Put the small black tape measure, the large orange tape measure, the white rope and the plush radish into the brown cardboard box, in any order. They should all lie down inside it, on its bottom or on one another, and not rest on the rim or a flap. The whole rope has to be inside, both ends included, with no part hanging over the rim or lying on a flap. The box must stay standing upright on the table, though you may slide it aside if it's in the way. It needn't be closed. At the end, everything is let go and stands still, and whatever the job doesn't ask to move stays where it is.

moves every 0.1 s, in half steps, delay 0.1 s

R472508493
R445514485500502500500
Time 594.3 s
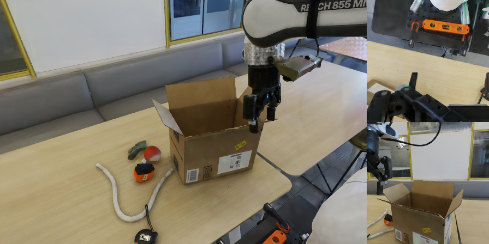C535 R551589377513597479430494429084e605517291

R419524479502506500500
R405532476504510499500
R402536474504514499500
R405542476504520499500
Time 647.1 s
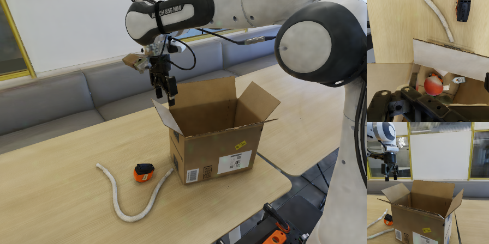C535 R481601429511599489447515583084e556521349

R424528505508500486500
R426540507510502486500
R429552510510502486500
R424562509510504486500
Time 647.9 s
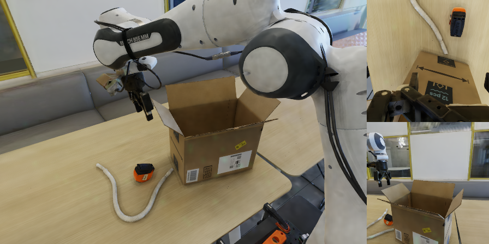C535 R464613424520598494446516583084e543530354

R445572520511504494500
R447580521511504494500
R449584523511504494500
R449592523511502496500
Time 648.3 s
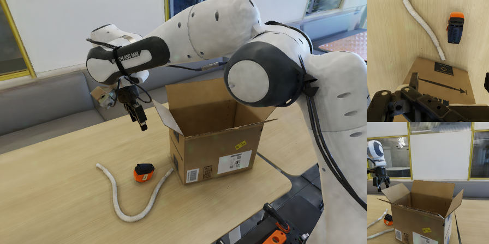C535 R458624423523597495447517583084e537535356

R455580522510502496500
R459584521510502498500
R459586523510504498500
R461586523510504498500
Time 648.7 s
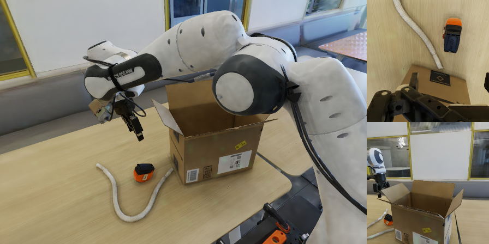C535 R454635424524597496446517583084e533541358

R465582522508504499500
R469574522508502499500
R474562523510502498500
R475552523510502498500
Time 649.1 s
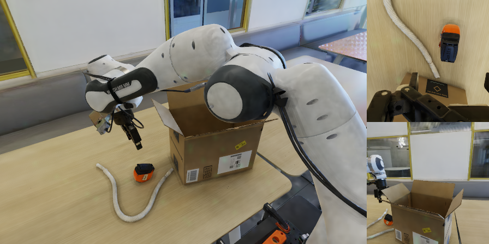C535 R452646424524597495447517583084e530546360

R477544520510502498500
R479538520510502498500
R481534520510502498500
R481534520510504498500
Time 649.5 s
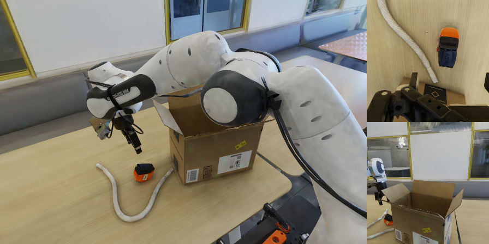C535 R451651424524597495447517583084e528548361

R483532519510504498500
R483534519510502498500
R483528517510502498500
R483524517510502498500
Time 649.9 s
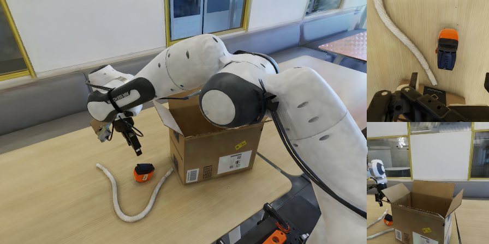C535 R451654425524597495447517583084e528550361

R483518517510502498500
R485516517510502498500
R485514519510502498500
R485514519510502498500
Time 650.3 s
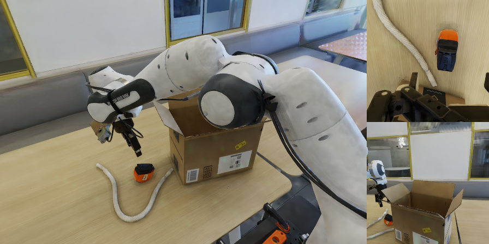C535 R451654425524597496447517583084e527550361

R486514515508502499500
R489512508
R493506505
R499502504
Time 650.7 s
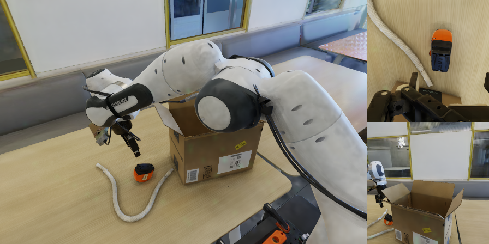C535 R449656426524597499448514584084e526552361

R500496502
R502496500
R504496497
R504498497
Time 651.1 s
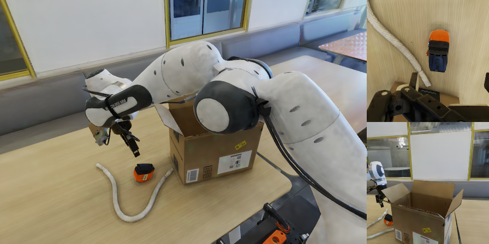C535 R449656427524597500448513584084e525553361

R504498497
R504498497
R504498497
R504498497
R504498497
R504498497
R503498495
R503498495
R503498495
R503498495
R503498495
R503498495
R509526492498500500490
R516554489498500500490
R520580488500500502493
R517596493
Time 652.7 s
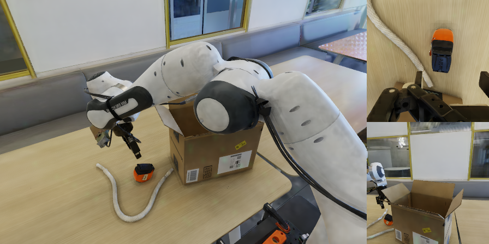C535 R451660426525597499448515584073e525553361

R514596498503500506500
R509574503505500505500
R505564507505502505500
R502554510505502503500
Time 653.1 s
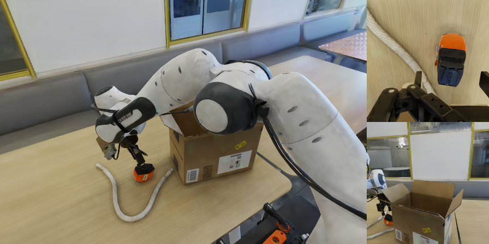C535 R454672424525597498447515584074e525554362

R500548512505502503500
R500546512507502503500
R498540513507502503500
R496536513507502503500
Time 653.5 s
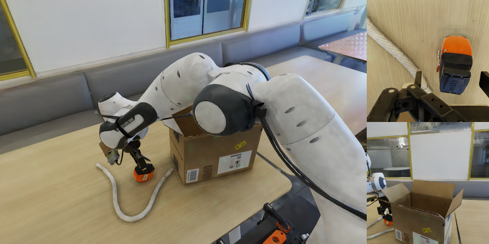C535 R455677424524597498447515584074e525556363

R496532513507502503500
R496532515507502503500
R496532515507502503500
R496534515505502503500
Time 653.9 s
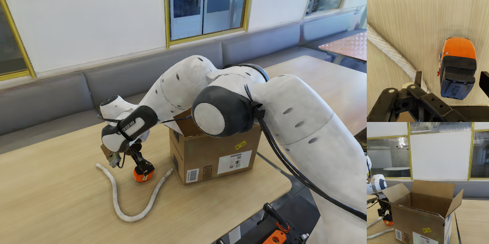C535 R456680424524597498447514584074e525557363

R494528513
R494522513
R492518514
R490514512507502503500
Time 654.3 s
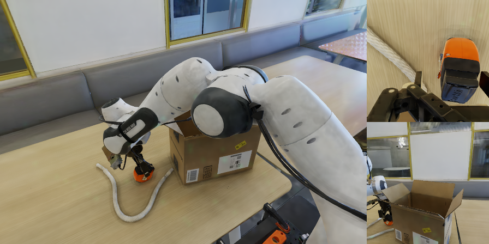C535 R457682424524597498447515584074e524558364

R490514512507502503500
R492514512
R493512509
R497510507
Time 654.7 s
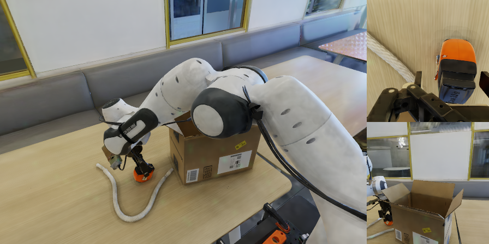C535 R456683425523597499448513584074e524558364

R497504505
hold
R498498502
R498496502
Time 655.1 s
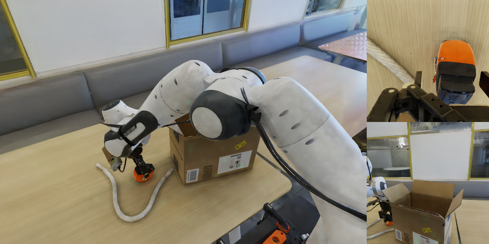C535 R456684425523597501448512585074e524559363

R498498502
hold
hold
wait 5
R502500500498500498460
